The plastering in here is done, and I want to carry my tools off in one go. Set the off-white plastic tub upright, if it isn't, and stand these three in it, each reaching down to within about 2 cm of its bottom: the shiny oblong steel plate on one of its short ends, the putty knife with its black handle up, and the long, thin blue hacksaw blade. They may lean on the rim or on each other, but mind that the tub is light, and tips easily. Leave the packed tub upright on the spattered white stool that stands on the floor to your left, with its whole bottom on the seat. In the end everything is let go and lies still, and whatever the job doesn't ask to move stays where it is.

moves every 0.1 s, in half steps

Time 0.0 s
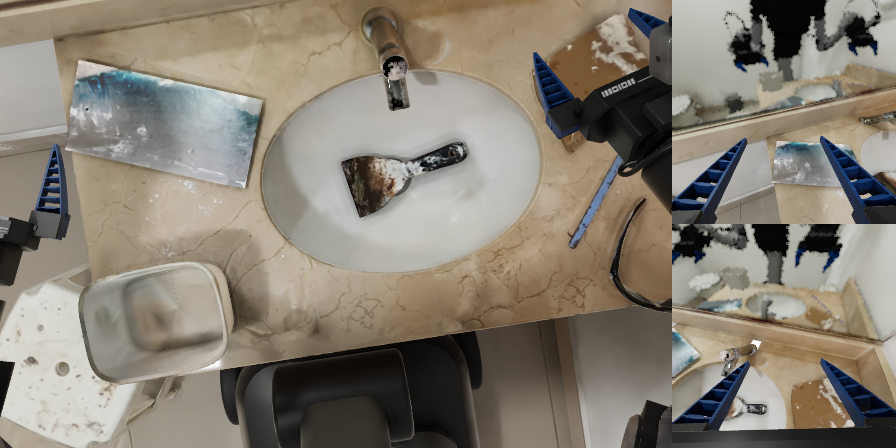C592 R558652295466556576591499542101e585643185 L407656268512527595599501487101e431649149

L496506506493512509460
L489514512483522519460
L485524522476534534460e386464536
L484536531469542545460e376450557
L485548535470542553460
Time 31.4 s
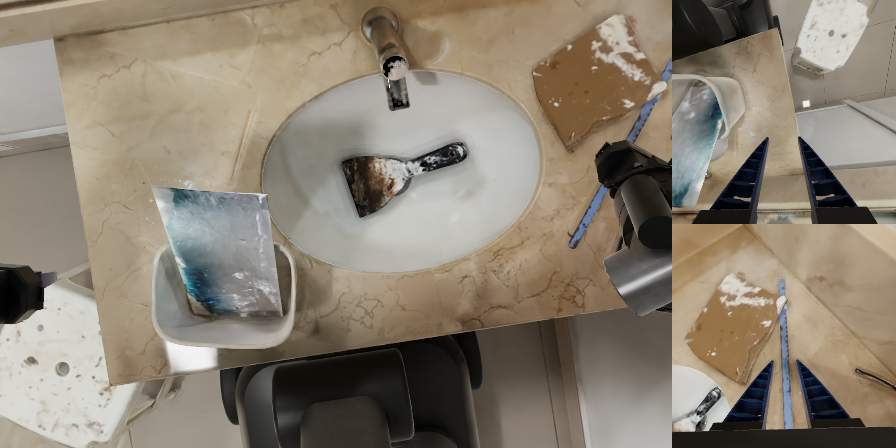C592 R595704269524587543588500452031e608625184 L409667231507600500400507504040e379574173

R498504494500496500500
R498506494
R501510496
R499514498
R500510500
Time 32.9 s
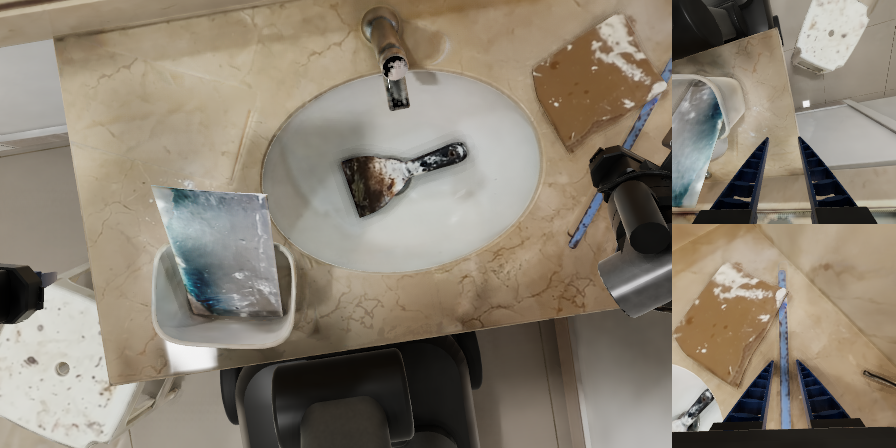C592 R595708269523587544589500454031e607626183 L409667231507600500400507504040e379574173

hold
R500502500
R500504500
R499504498502500499469
R499504498500500500469
R497504497498500501483
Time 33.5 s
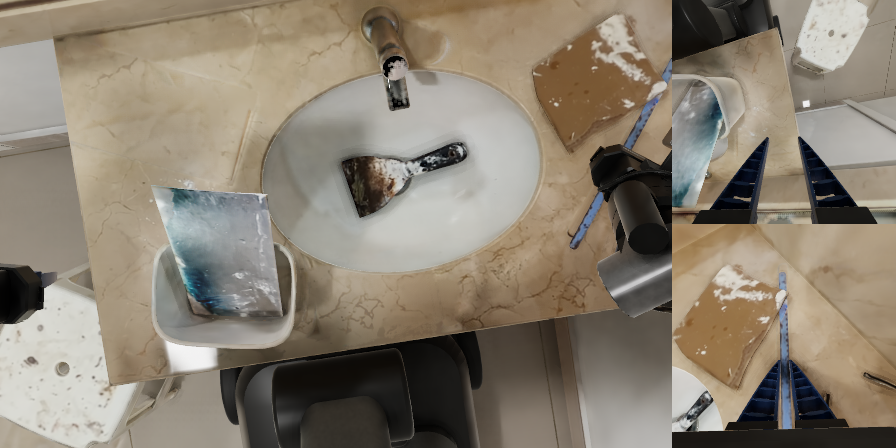C592 R596708269523586545589500454012e607626183 L409667231507600500400507504040e379574173

R497504497498500501489
R499504496500500500489
R499504496500500500489
R498498494498502501490
R499494492498504501490
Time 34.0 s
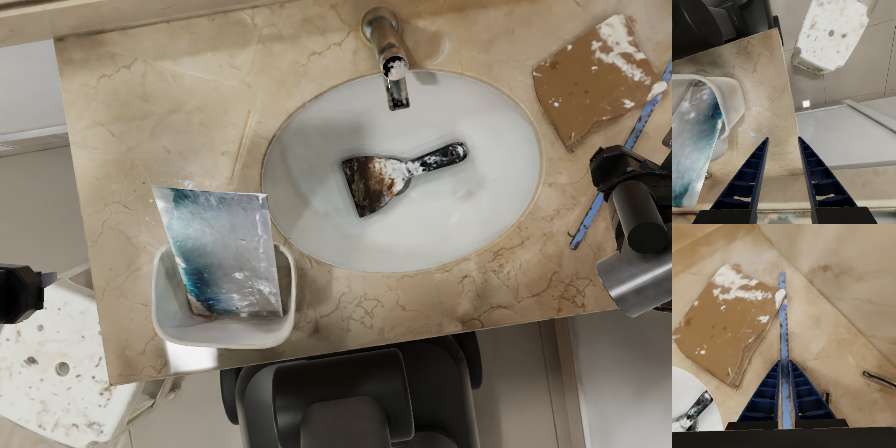C592 R596708269524586544588500453012e607626183 L409667231507600500400507504040e379574173

R502492489500510500490
R506494487500514500490
R502492487501512502490
R500486487501508502490
R498474488500506500490
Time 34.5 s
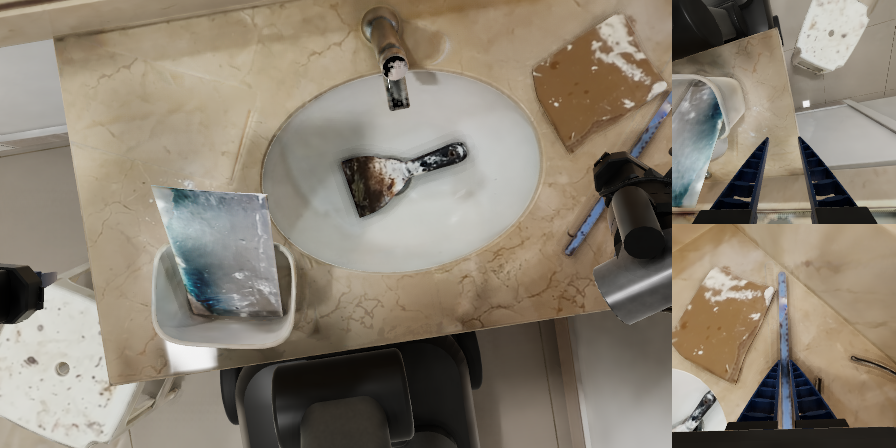C592 R596705265527587541584500445013e606627181 L409667231507600500400507504040e379574173

R498464488
R495454491
R497450491
R497466497
R500488500
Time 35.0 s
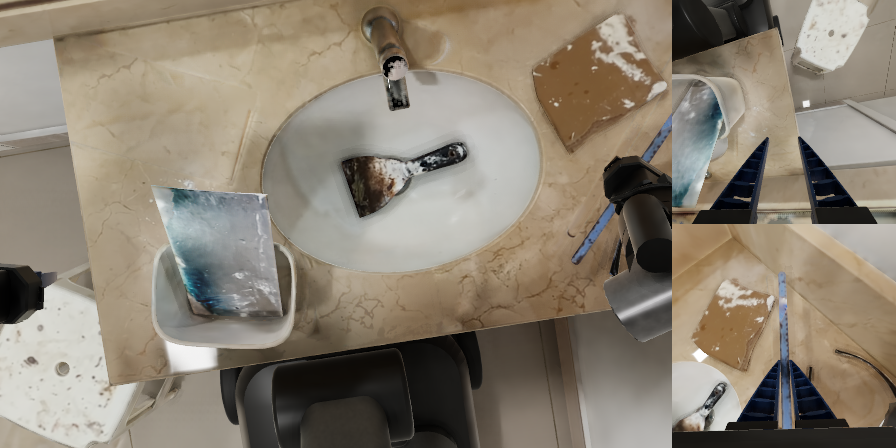C592 R595696263528587541583500445013e609623180 L409667231507600500400507504040e379574173

hold
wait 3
R476482492500502517490
R449464482498504535490
R424440476495510551490
R404426468490514561490
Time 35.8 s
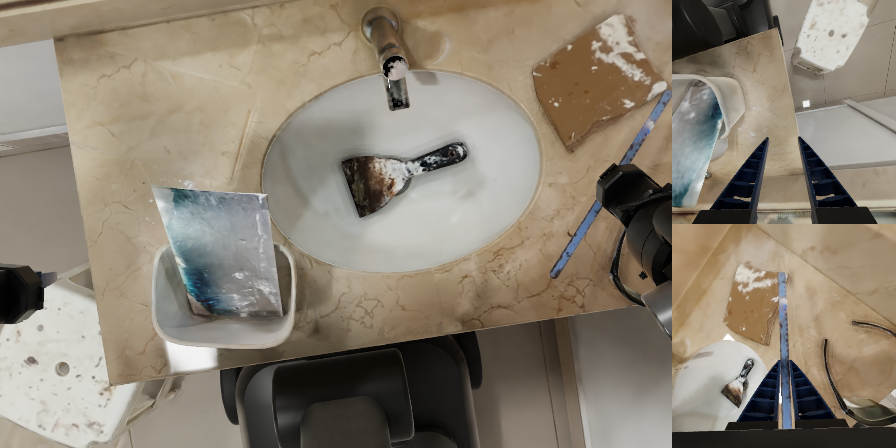C592 R581688258502593536577522440012e611620178 L409667231507600500400507504040e379574173

R399418472486518556490
R400418474480520552490
R391416481477524549490
R390416484474528545490
R383420488470528540490e493500568
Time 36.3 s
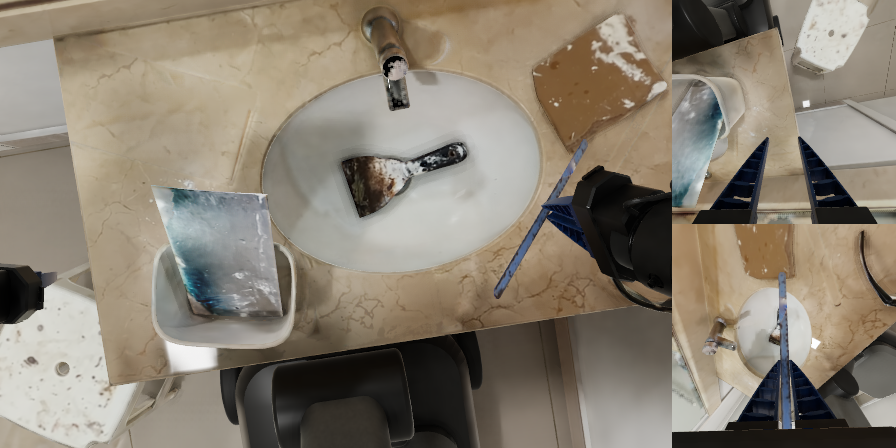C592 R553668250465592518545533417012e610621185 L409667231507600500400507504040e379574173

R382424491467530537490e493494575
R382432491465532534490
R378436490462536530490
R371440489461536527490e467504580
R368444492462536524490e462500579
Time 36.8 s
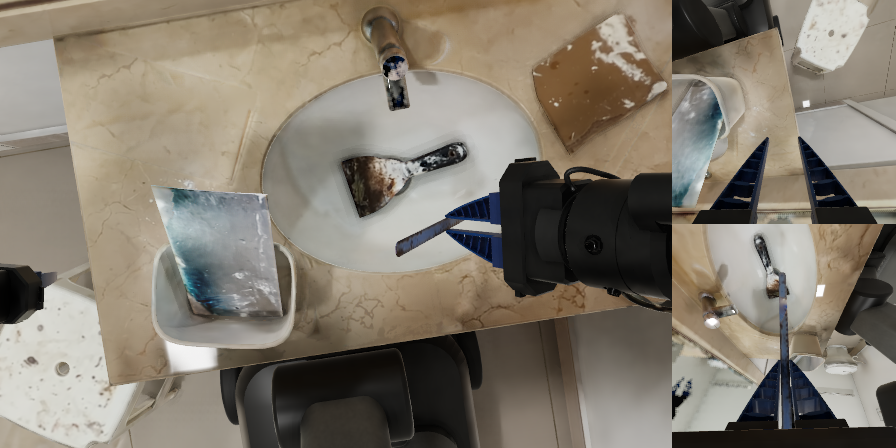C592 R522652247444583503505507400012e604622203 L409667231507600500400507504040e379574173

R369452489462538520490
R366454486462538518490
R362456483464538517490
R362460481466540517490
R363462472468544518490e412524546
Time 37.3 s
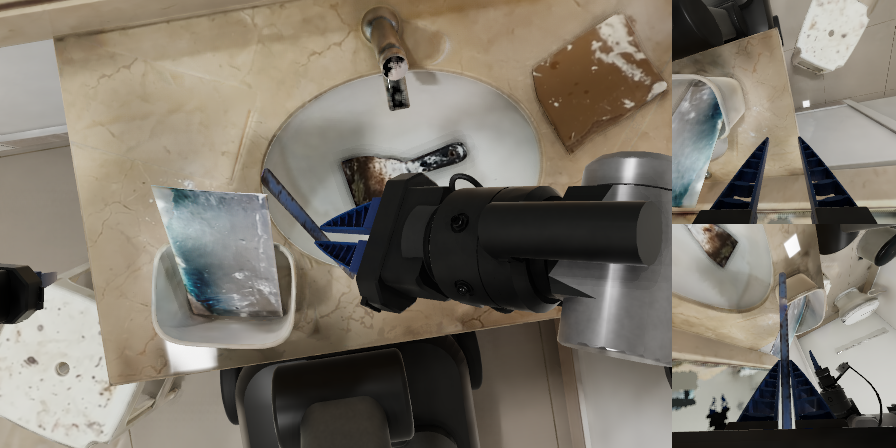C592 R489643243432573501465469411012e586628219 L409667231507600500400507504040e379574173

R363462468468546518490e405526536
R390470465476538515490
R414476467483530512490
R455486480494514506490
R483494489
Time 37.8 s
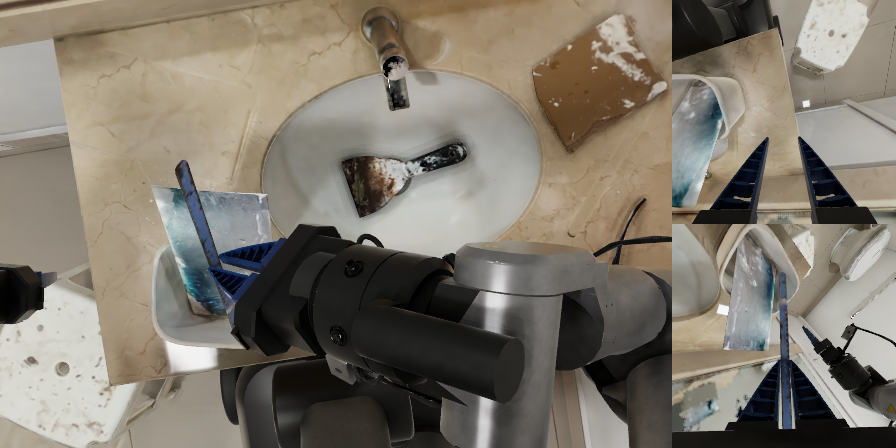C592 R468637237426567509448451430012e569633223 L409667231507600500400507504040e379574173

hold
hold
hold
R499518498
R499538496
R502570493
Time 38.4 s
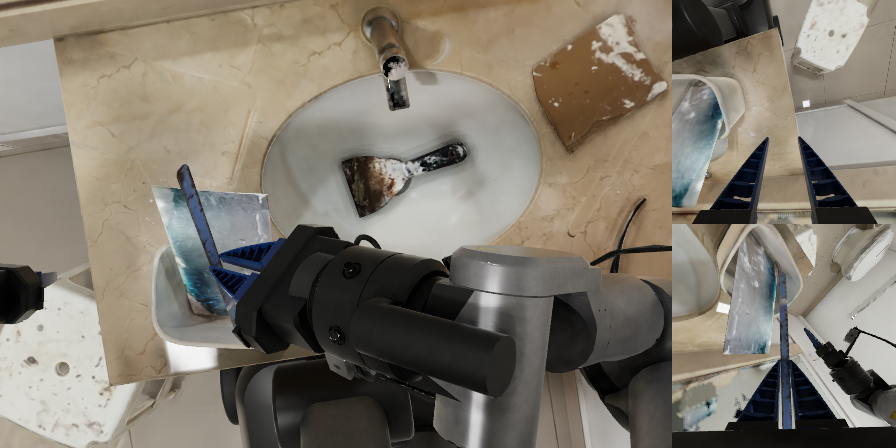C592 R467642237425566510448452429012e571635219 L409667231507600500400507504040e379574173

R502588493
R505596490495500498490
R505596490
R504582494
R504568494
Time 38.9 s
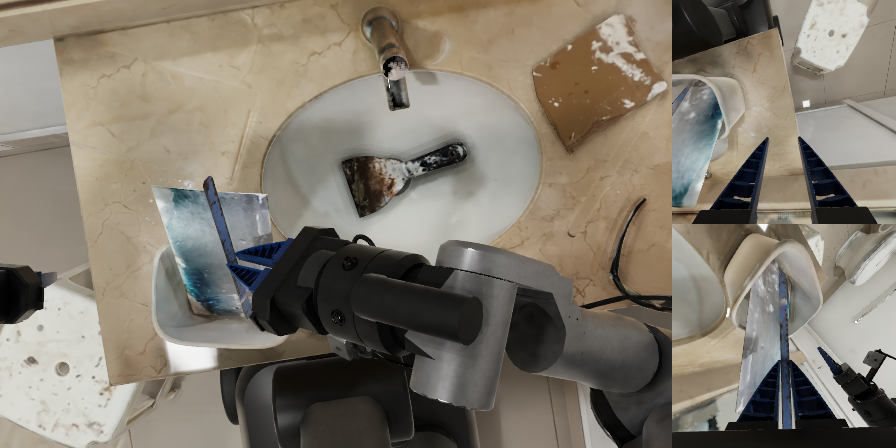C592 R467662236426566509448451429012e577641207 L409667231507600500400507504040e379574173

R503552497
R504548499
R502530499497500499518
R502516499499500498517
R500504500500500500513
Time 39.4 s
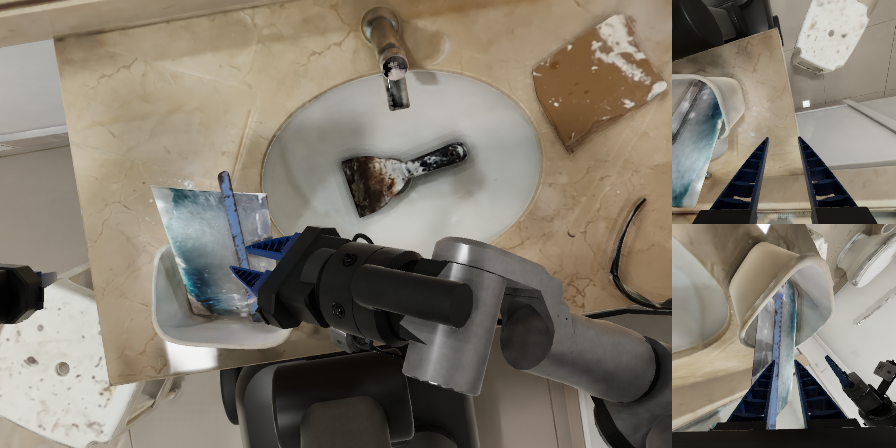C592 R468670236426567508448451430027e578642204 L409667231507600500400507504040e379574173

hold
hold
hold
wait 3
R514484497
R527468497
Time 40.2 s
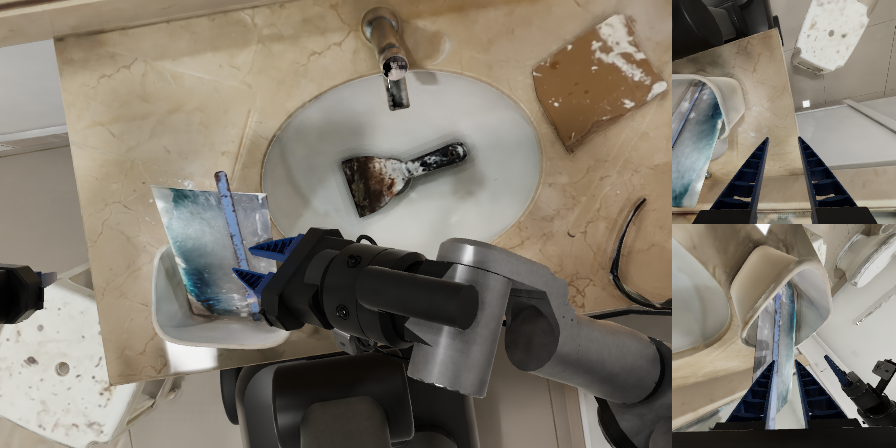C592 R469668235426567508448451430027e580641204 L409667231507600500400507504040e379574173

R543460502508496497521
R553460505517492494521
R556488514538474487512
R554516521556454478500
R554528525562450476500
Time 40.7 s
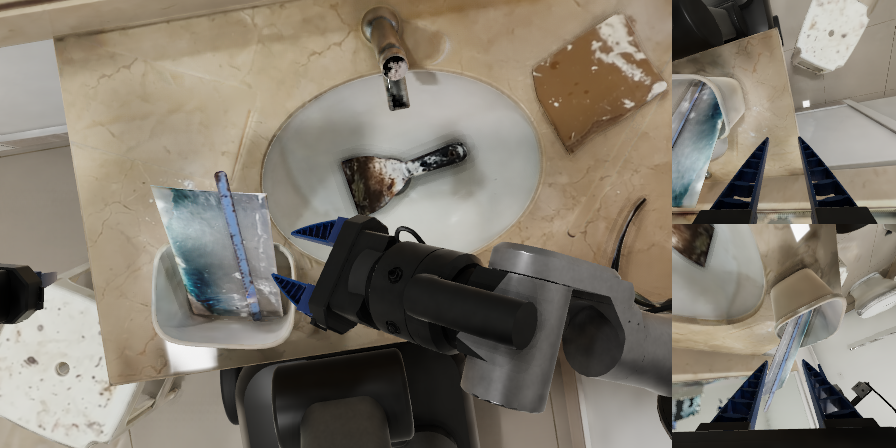C592 R482665238431572512464482408048e591633207 L409667231507600500400507504040e379574173

R550528527563450480500
R548532527567450480500
R548532527570452482500
R545536524572456483500
R542538523574458482500
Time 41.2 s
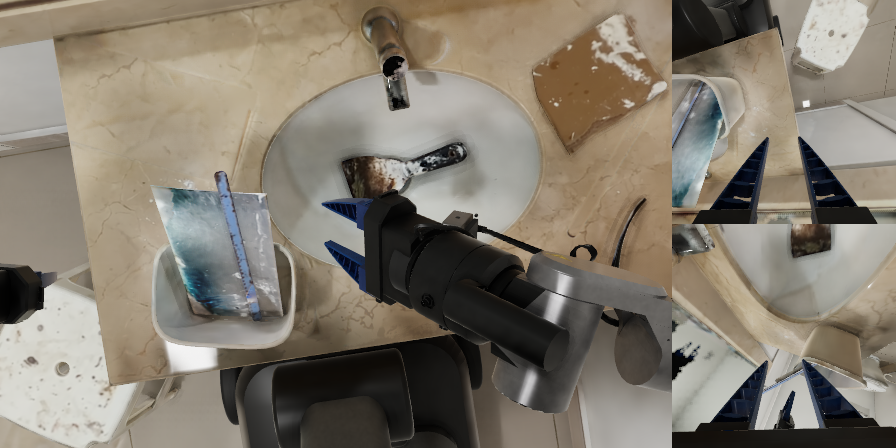C592 R493672247434568531509548413048e603623205 L409667231507600500400507504040e379574173

R538544518574462480500
R540546522575464479500
R536552519575464478500
R536554519576466475500
R532556518572466475500
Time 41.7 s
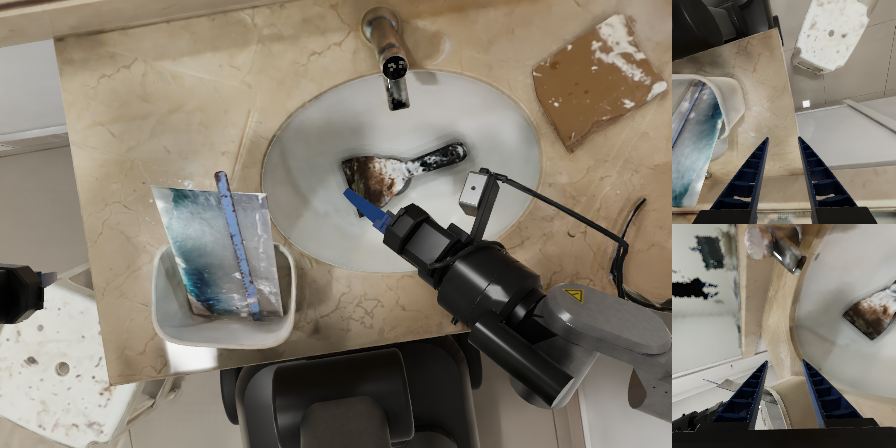C592 R502682253431550552545586475048e607624192 L409667231507600500400507504040e379574173

R532558518567464474500
R531556521564462471500
R533556520561462470500
R531554521557456469500
R533556520550454467500
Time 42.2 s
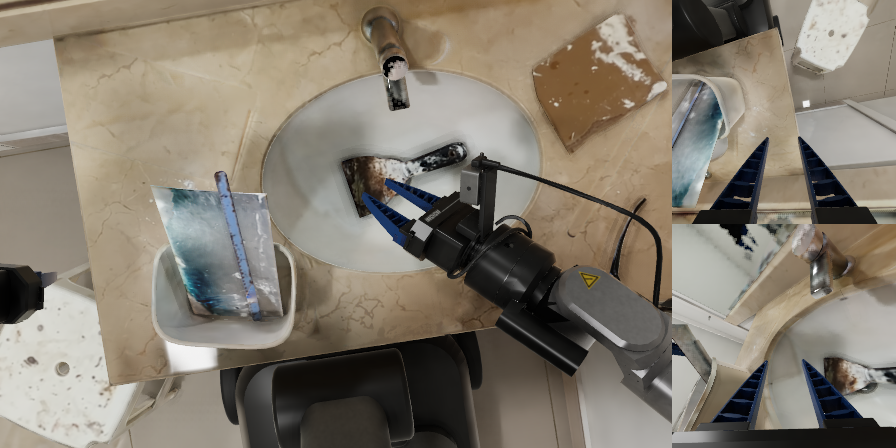C592 R509696257422540548561566544048e603630185 L409667231507600500400507504040e379574173

R531548523549450465500
R530544523547446466500
R531542523544442463500
R530540523543440461500e481502560
R531538523545436460500e478498563
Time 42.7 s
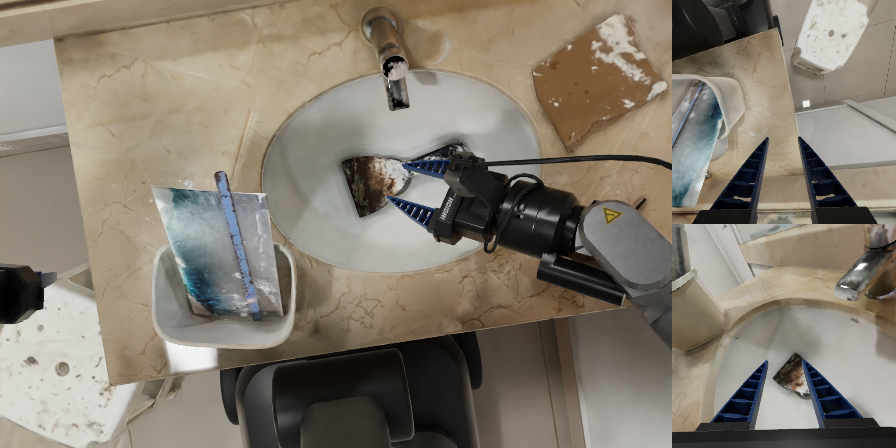C592 R517709260418552523537518591048e599631197 L409667231507600500400507504040e379574173

R531536527543436461500
R532534531544434457500
R533532533548432455500
R528536530540440458500
R523542528533448461500
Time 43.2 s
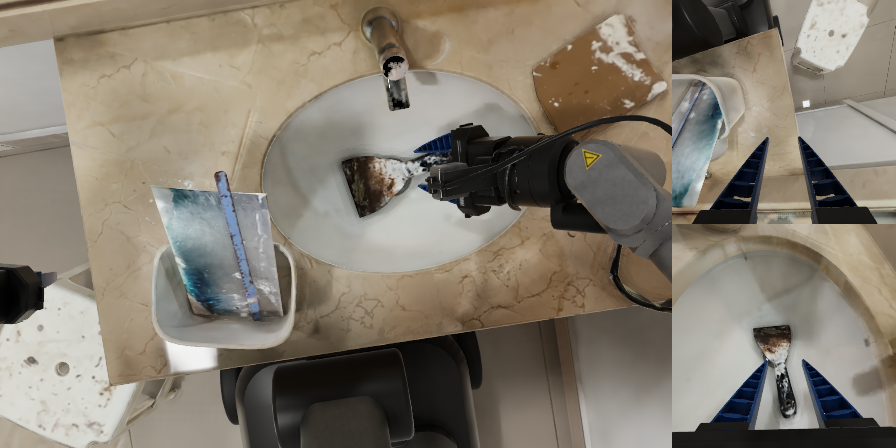C592 R526719266436577504480478595048e593628212 L409667231507600500400507504040e379574173

R512554521520468472500
R503564514508486482500e448526516
R499560504503496490500e451532505
R495546504
R497522503
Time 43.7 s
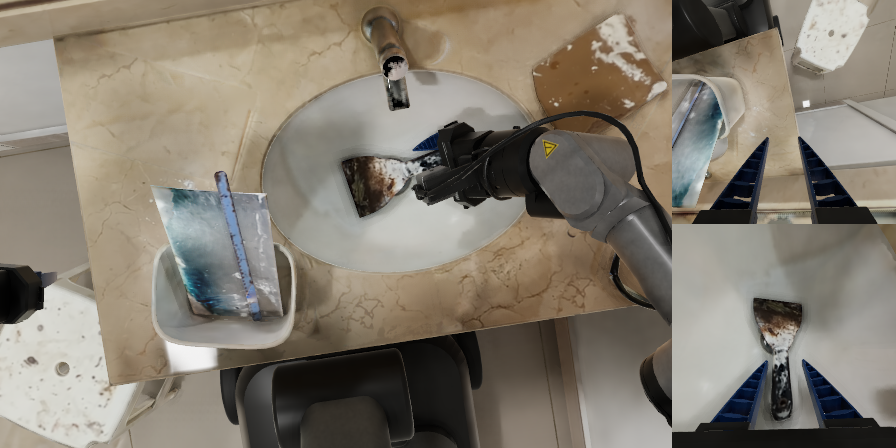C592 R528733268445584503467475591048e583632217 L409667231507600500400507504040e379574173

R495504504
R495498504
R497498503
R497498503
R497498503
R497498503
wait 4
R496512495501498502500
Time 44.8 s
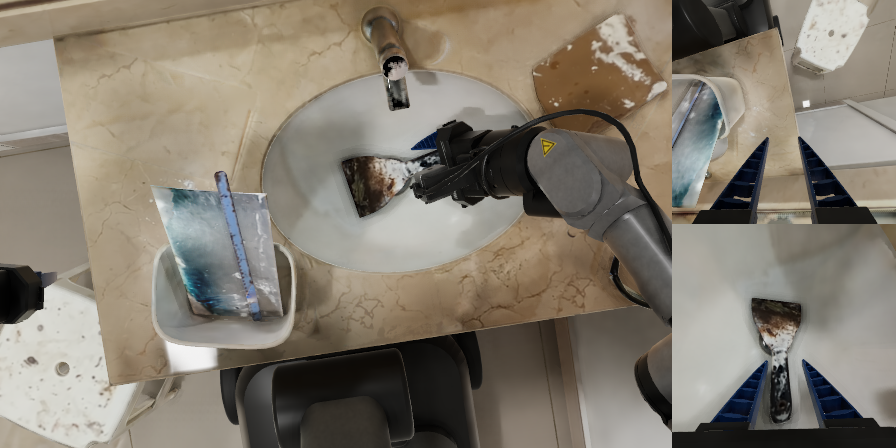C592 R527734268445583503467474591048e582633217 L409667231507600500400507504040e379574173

R491524493
R491524493500498500500
R493518498
R495514504
R494514502
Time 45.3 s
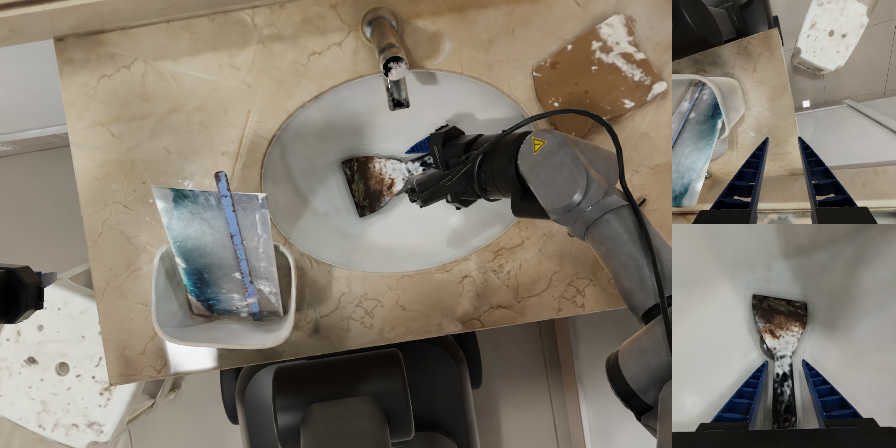C592 R526739267445583503465474590048e577635217 L409667231507600500400507504040e379574173

R496508501500500500460
R500502500500500500460
R500500500500500500466
R500500500500500500474
R500500500500500500474
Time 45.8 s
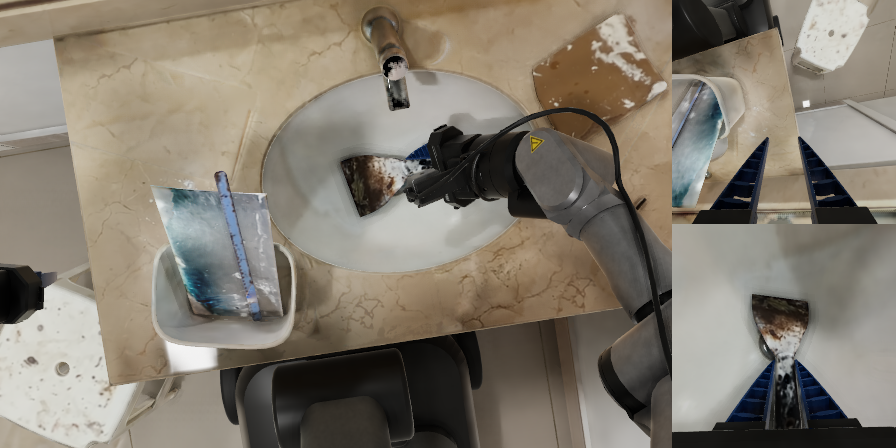C592 R525739267445583503465474590027e576635218 L409667231507600500400507504040e379574173

R500500500500500500474
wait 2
R500488500
R500474500
R501452497
R500436494
R500442494
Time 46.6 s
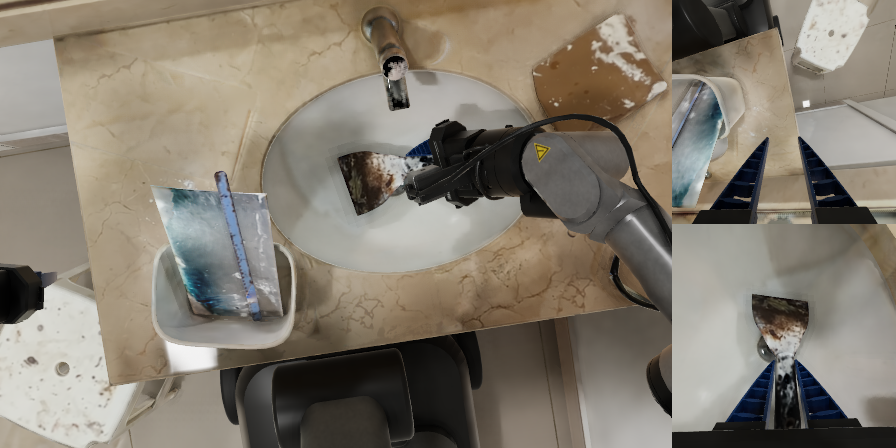C592 R524728268444583503466474590027e585631217 L409667231507600500400507504040e379574173

R500456494
R502480493
R502496495
R505504496
R504502499
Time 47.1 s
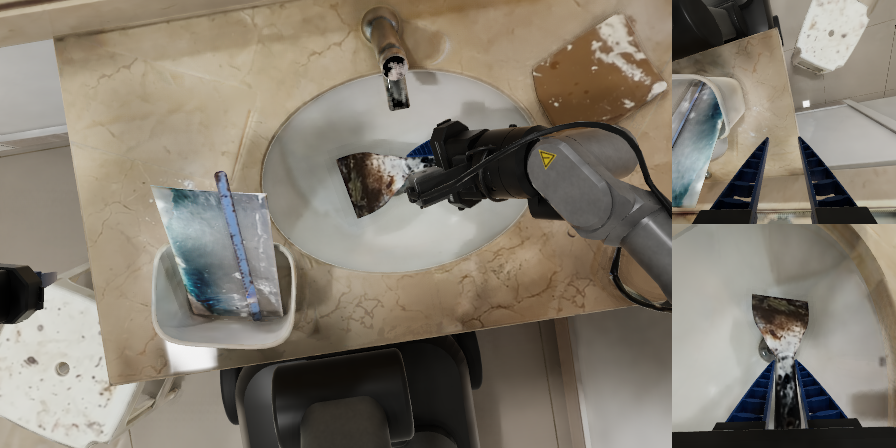C592 R524724267444583503465474590027e589628217 L409667231507600500400507504040e379574173

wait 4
R502466489491476512490
R503432478483452523490
R484394491487442517490
R460378489494434506490
R445374488504432488490
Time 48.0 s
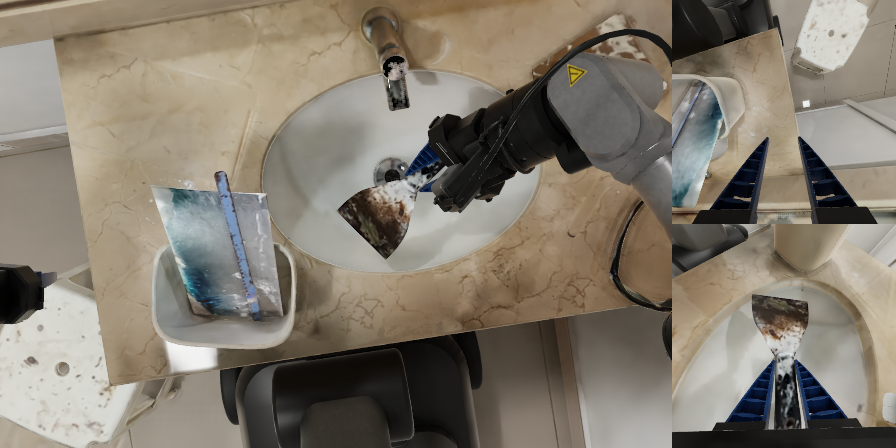C592 R522704260446577466429479567027e582620229 L409667231507600500400507504040e379574173

R441378489513434472490
R442378487523436462490
R446382492527440456490
R448386478520450461490e418384567
R451390471514460467490
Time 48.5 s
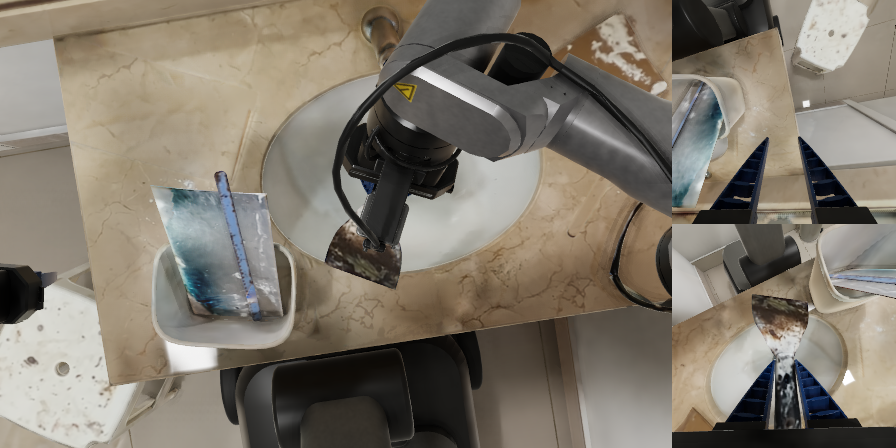C592 R509675254493592462403503524027e569599244 L409667231507600500400507504040e379574173

R451408464511478483490
R437422459510492499490e467426514
R420438467515500514490e486438507
R412440487524504521490
R402446494537494527490
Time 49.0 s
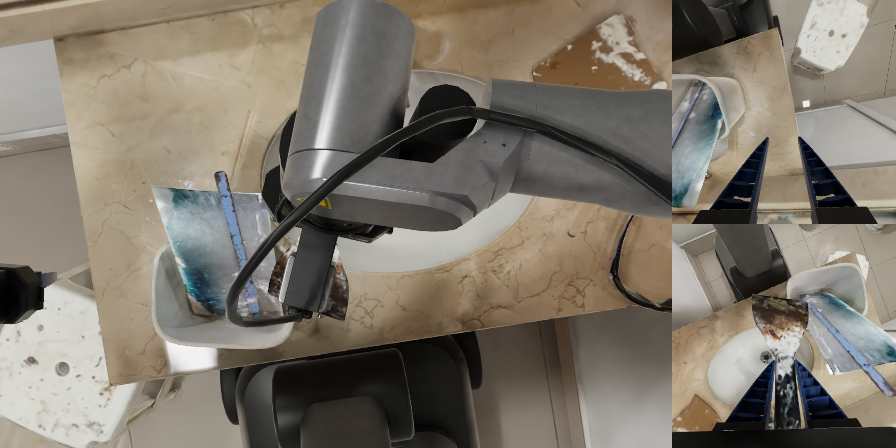C592 R490658247489597478402494521027e559581248 L409667231507600500400507504040e379574173

R390450495549484531490
R393466485561472523490
R402480480570466511490e411444495
R417494470561474504490e390450488
R431500467551484499490
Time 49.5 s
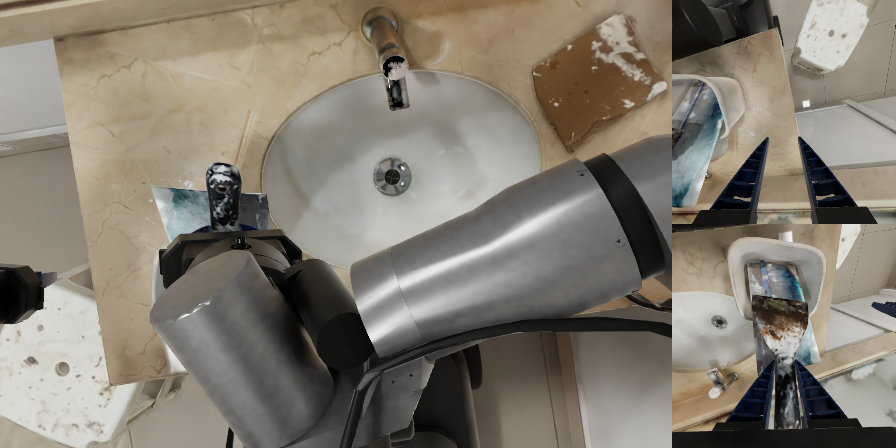C592 R465653245475593526403476494027e545571247 L409667231507600500400507504040e379574173

R465502479529492498490
R487500488508494499490
hold
hold
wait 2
R501516491
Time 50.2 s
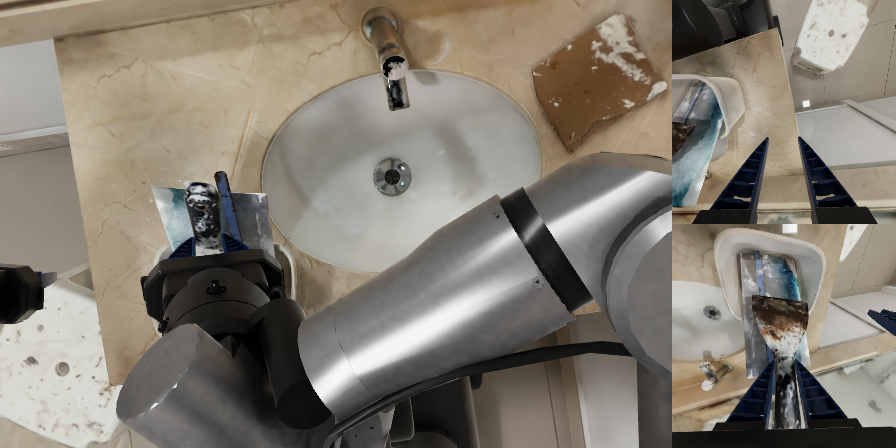C592 R462653242474591533403477489027e536571245 L409667231507600500400507504040e379574173

R500532483
R502558465
R504572458e461524491
R507578455501498497490e457526488
R506572462
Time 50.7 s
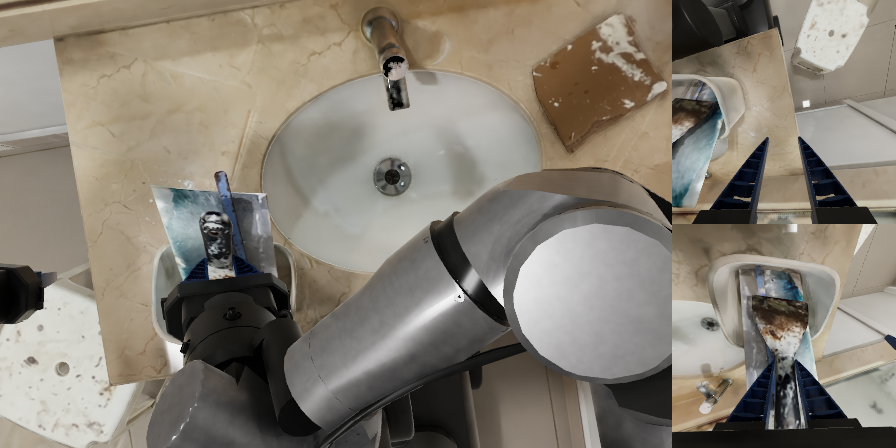C592 R463668235474590534403476489027e529576244 L409667231507600500400507504040e379574173

R503560467
R504552475
R502542482
R503540484
R501524491499498498520
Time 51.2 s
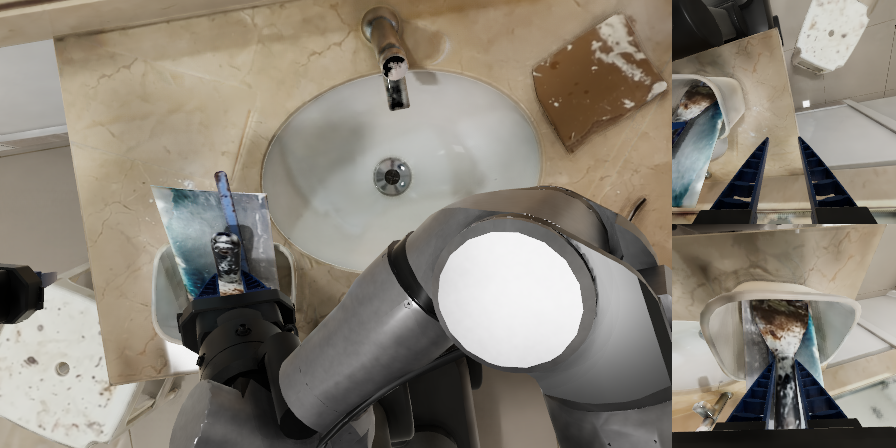C592 R463679230475591534403477489028e525584242 L409667231507600500400507504040e379574173

R501510496499498498520
R499502498500500500516
hold
hold
hold
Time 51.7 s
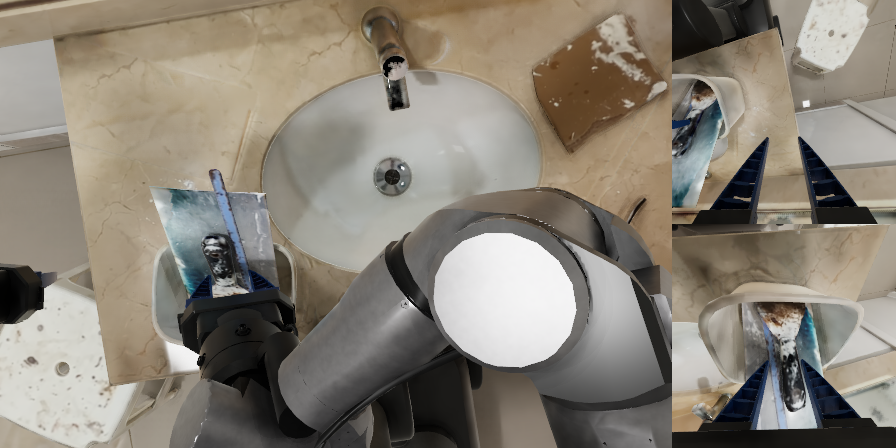C592 R463679229475591534403477488045e525585242 L409667231507600500400507504040e379574173

hold
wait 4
R501482504500500500511
R501466508500500500511
R503440520499498503506 L520502495
R509426524497498503500 L541504490
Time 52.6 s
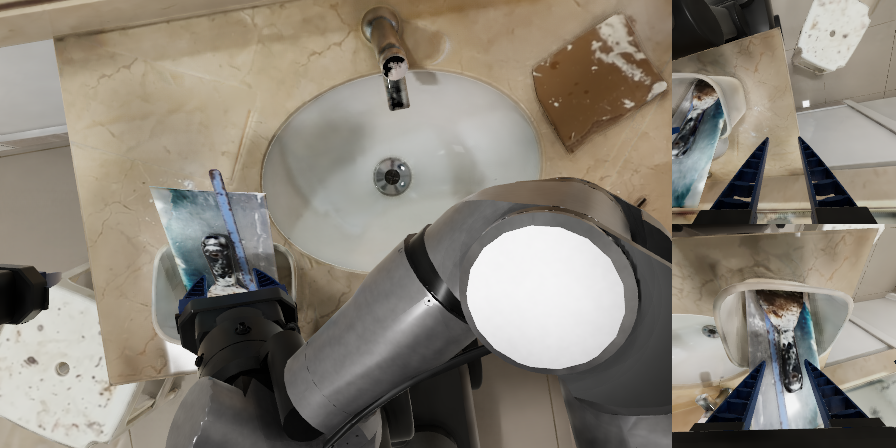C592 R464672231475591532403477488055e529579244 L411667231508600500400508503040e379575174

R541424526489492504500 L569504484499500498500
R571430519482484504500 L584504479
R591426518485494493500 L590504479
R591420510486504479500 L590506479
R581412507490510472500 L574518482
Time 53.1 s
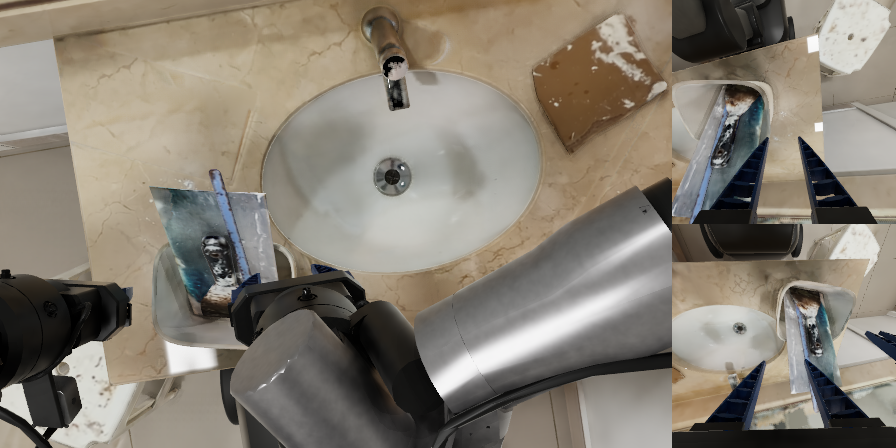C592 R485654233484597517402486486055e552563246 L432669226508600500400508502040e380582181

R580410510493514469500 L557528486
R561422510497512473500 L533532490
R545440507500510481500 L518532496
R522468503499504492500 L503520497e505504513
R503486503 L499508496e503492508
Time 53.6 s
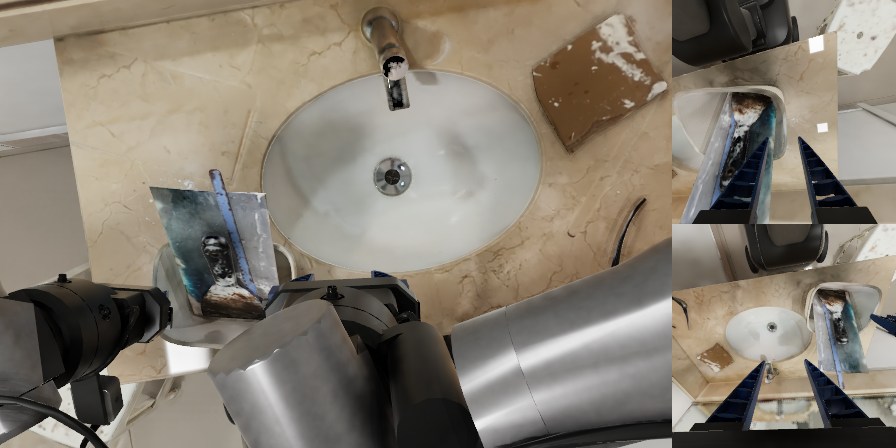C592 R498641234503599514400504494055e556552242 L438675225508600500400508503040e382588187

R498496501
hold
hold
hold
hold
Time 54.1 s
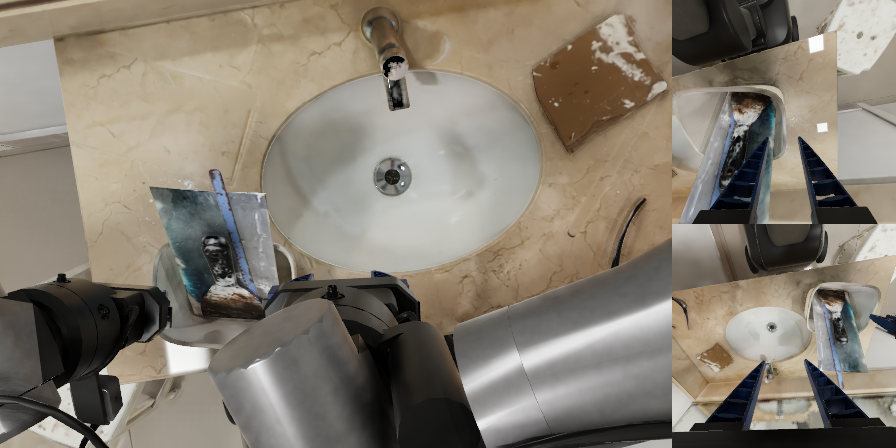C592 R498640234502599514400503494055e556552242 L438675225508600500400508503040e382588187

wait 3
L502524499499498503500
L504548499
L506558494
L507558495
L505536496499500498460
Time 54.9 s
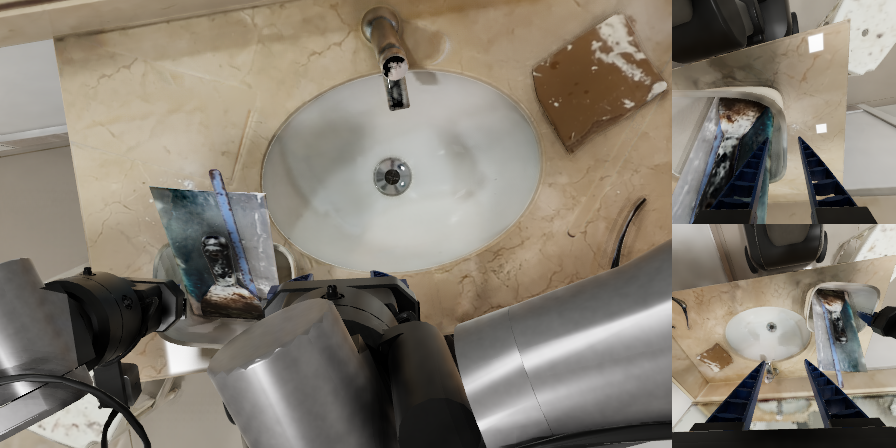C592 R498640234502599514400503494055e556552242 L439686225507600500400507502033e384594189

L502512495499500498460
L499502498500500500475
L500500500500502500495
hold
hold
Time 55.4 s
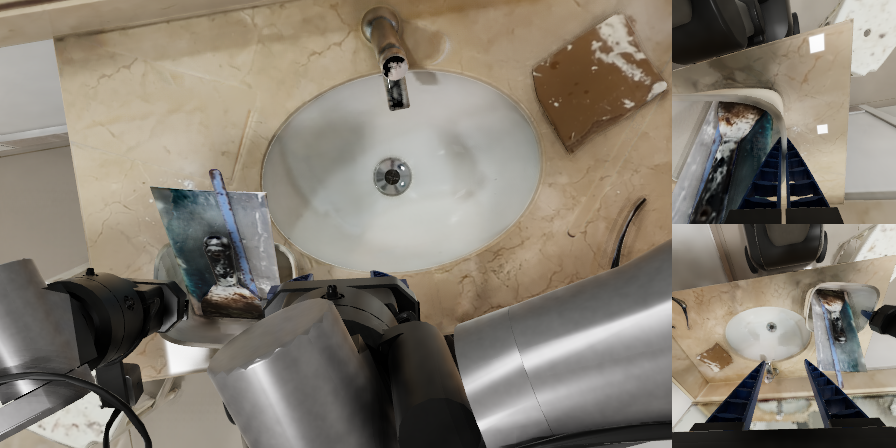C592 R498640234502599514400503494055e556552242 L439686225508600499400508503004e383594188

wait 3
L500492500
L500482500
L499464503
L498452505e498460505
L499458504e498462507
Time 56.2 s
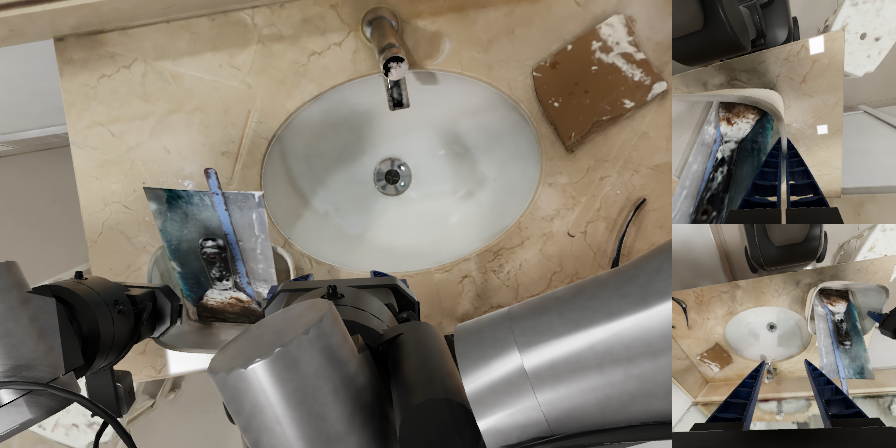C592 R498640234502599514400503494055e556552242 L439680224508600499400508502004e383590188

L499466504
L503482503
L499492504
L499496503
L499496503
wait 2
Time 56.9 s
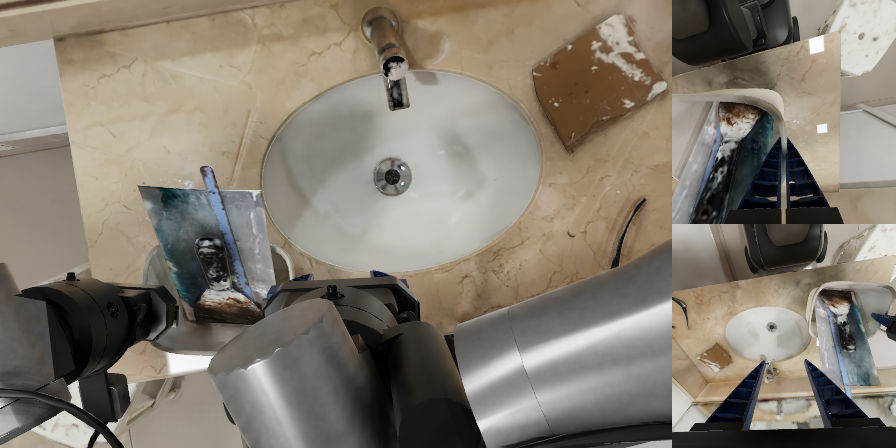C592 R498640234502599514400503494055e556552242 L439677225508600499400508502004e382587188

hold
hold
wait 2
L476500492498488501497
L450502486497478499497
L419504476497466497497
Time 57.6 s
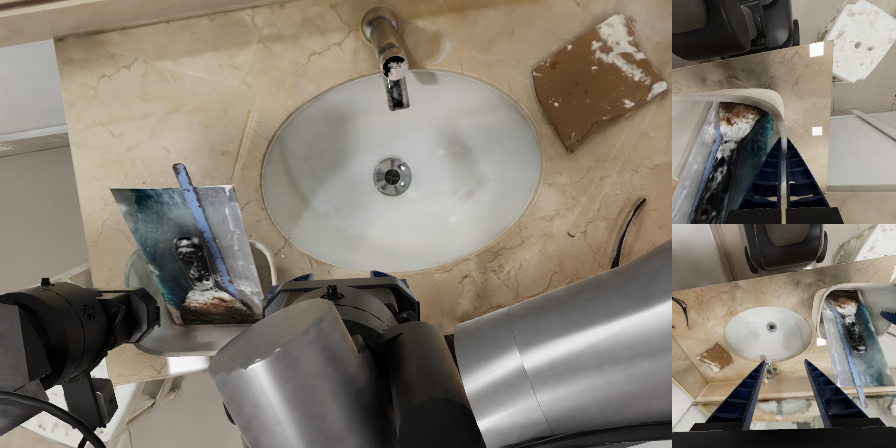C592 R498640234502599514400503494055e556552242 L432677222508600499401508492004e381583183

L399502468496456495497
L387502462497452497497
L389502461499454498497
L390500454500452500497
L392496447500452500497
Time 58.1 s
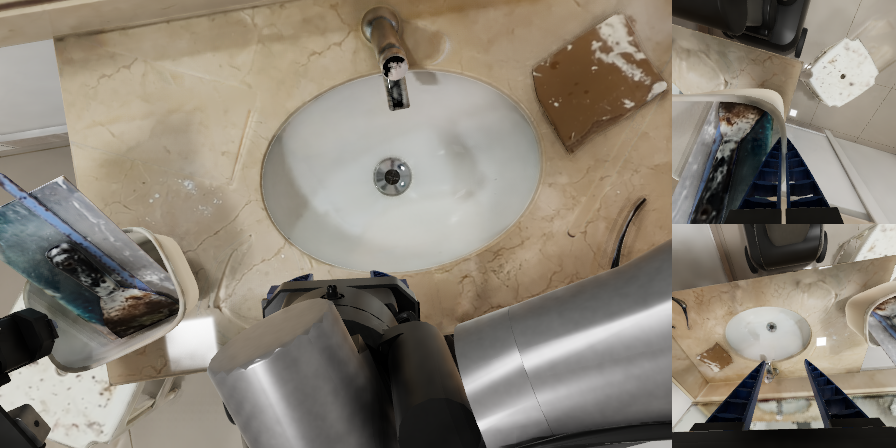C592 R498640234502599514400503494055e556552242 L405676213511599502412511453004e380565163

L394496442500452500497
L394496440500450500497
L401502436500448500497
L404506432501448502497
L415522428501450502497
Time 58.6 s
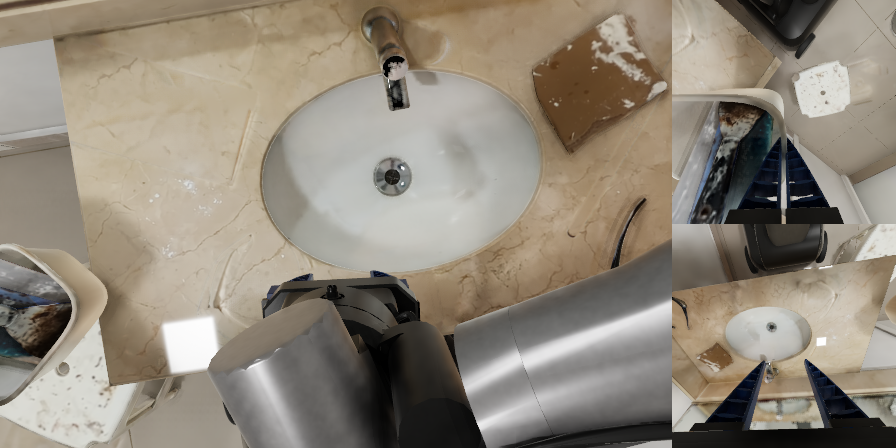C592 R498640234502599514400503494055e556552242 L381676198510599508441512420004e384554154

L421534426501450502497
L435556424500450500497
L442574425499448503497
L462590429498450501497
L474596433500450500497
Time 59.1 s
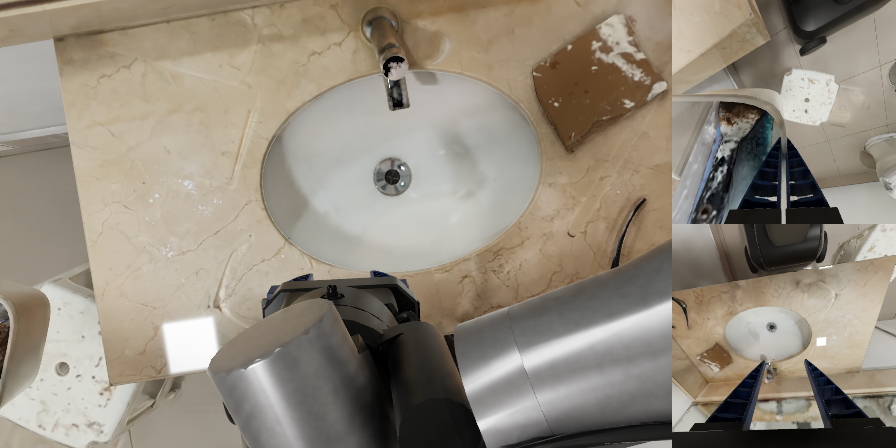C592 R498640234502599514400503494055e556552242 L368693181506599512481513403004e381561155

L487598439499450503497
L495598444497450503497
L507596455498452501497
L511594458499450503497
L515590465499450503497
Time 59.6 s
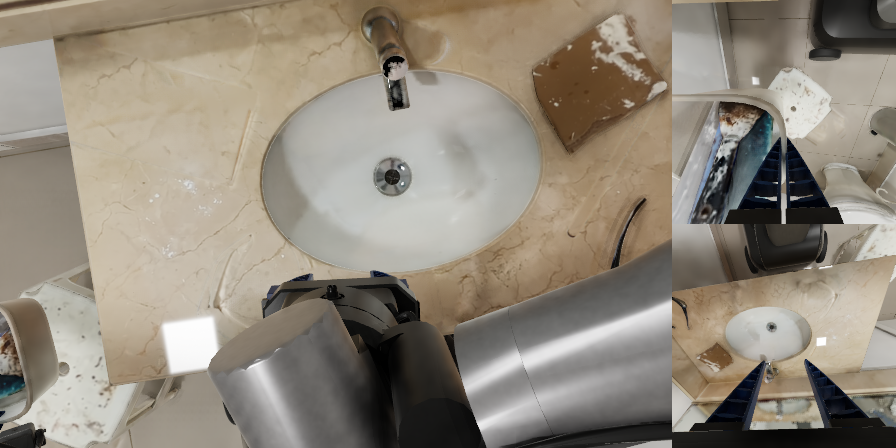C592 R498640234502599514400503494055e556552242 L369717171499599513527513405004e378582158

L520588467499452503497
L522584471499452503497
L523582470496452501497
L524580472496452501497
L525578476496452501497
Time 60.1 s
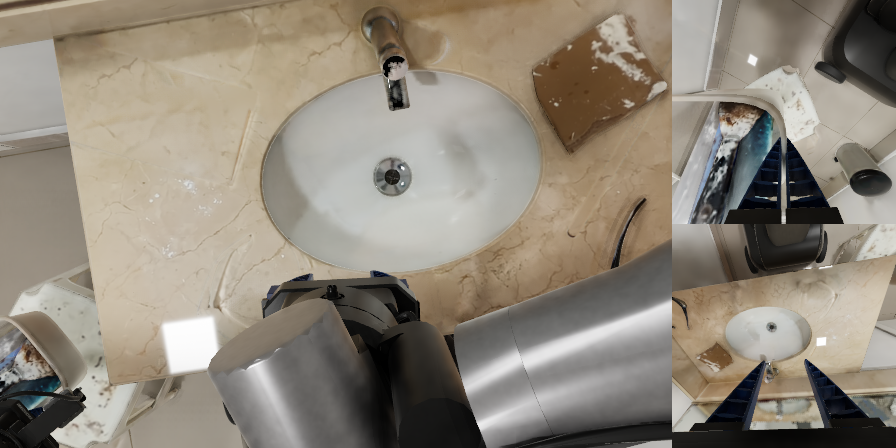C592 R498640234502599514400503494055e556552242 L377739165494599509566511426004e380602161

L525576476496452499497
L525576481496452499497
L525574481496456499497
L527572482497460499497
L516572486499476498497
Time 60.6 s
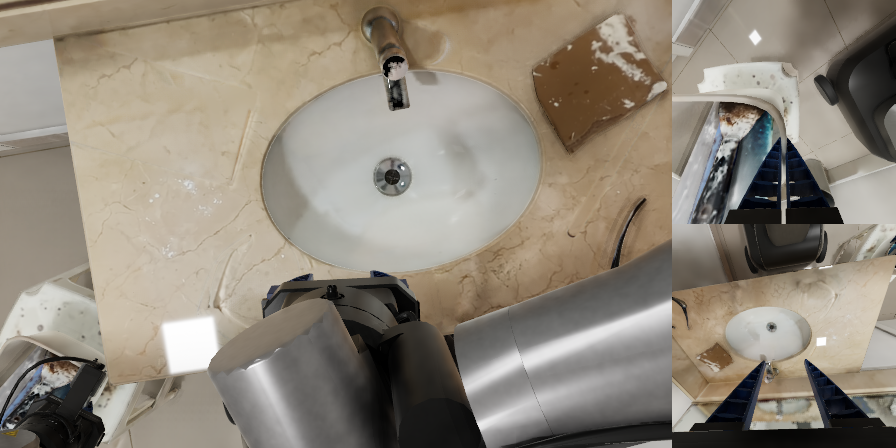C592 R498640234502599514400503494055e556552242 L384758162493600504590508456004e389621162

L506570487498490501497
L497556492
L498544494
L495522493
L497506491
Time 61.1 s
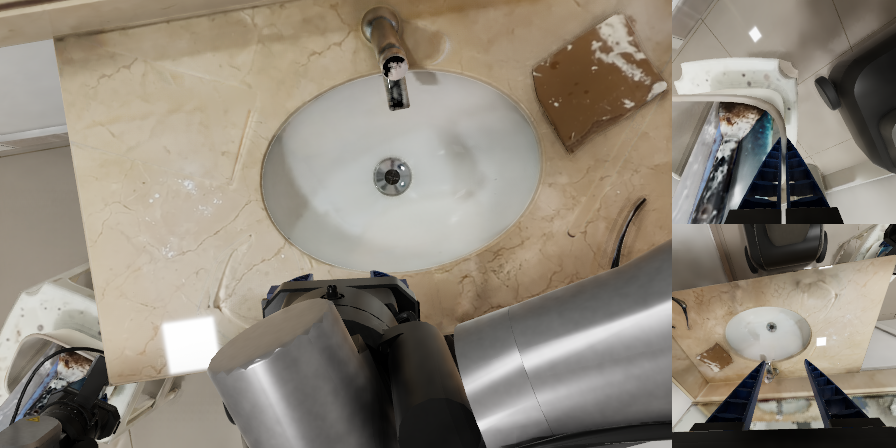C592 R498640234502599514400503494055e556552242 L384769162492600504591508459004e398633161

L495500493
L495500493
L498500494
L498500494
L498500494
L499500496
hold
